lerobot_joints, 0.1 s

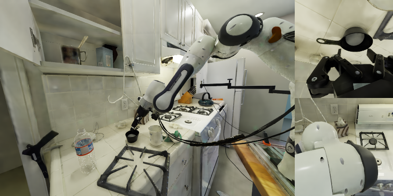R joints -13 37 14 -111 -11 177 -6, 737 39 86, 49 12 -86, -25 97 -1, 69. Camera 375 531 376, 45 -88 -15, -89 -45 -3
{"j1.pos": -12.9, "j2.pos": 36.5, "j3.pos": 14.3, "j4.pos": -110.8, "j5.pos": -11.4, "j6.pos": 176.5, "j7.pos": -5.8, "grip.pos": 81}

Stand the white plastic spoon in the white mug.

{"j1.pos": -18.0, "j2.pos": 31.5, "j3.pos": 16.3, "j4.pos": -117.0, "j5.pos": -10.5, "j6.pos": 176.9, "j7.pos": -6.2, "grip.pos": 80}
